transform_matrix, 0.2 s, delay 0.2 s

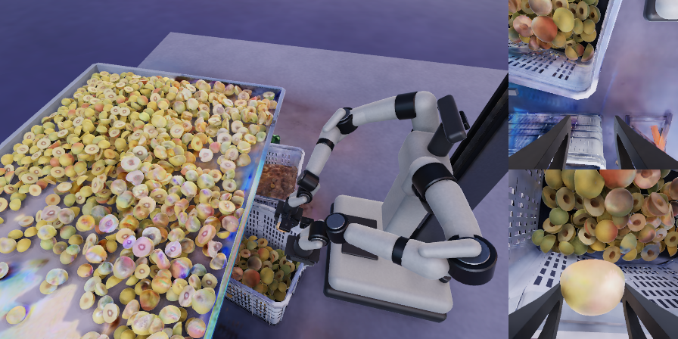R 414 103 321, 17 21 -96, 98 -7 16, 51. L 341 319 465, 5 -1 -100, -100 2 -5, 38. Camera 381 799 1399, 15 -66 -74, -97 -22 1
right matrix: 0.038 0.985 0.171 0.414 0.976 -0.073 0.205 0.103 0.214 0.159 -0.964 0.321; gripper: 0.051
left matrix: -0.017 -0.999 0.051 0.341 -1.000 0.017 -0.009 0.319 0.008 -0.051 -0.999 0.465; gripper: 0.038

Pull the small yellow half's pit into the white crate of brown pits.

right matrix: 0.034 0.988 0.152 0.417 0.976 -0.065 0.210 0.127 0.217 0.141 -0.966 0.258; gripper: 0.048
left matrix: -0.009 -0.999 0.040 0.338 -1.000 0.008 -0.013 0.338 0.013 -0.040 -0.999 0.488; gripper: 0.039
